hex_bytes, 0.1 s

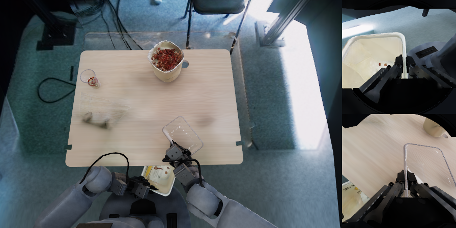R 7 784 96, -30 67 68, 79 -23 57, 8. L -66 904 -116, 73 64 -23, -35 5 -94, 9. Camera 818, 0 96 28, 100 0 0

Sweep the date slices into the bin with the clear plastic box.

80877E7DE89D82976AFE4800800800800800800FFF
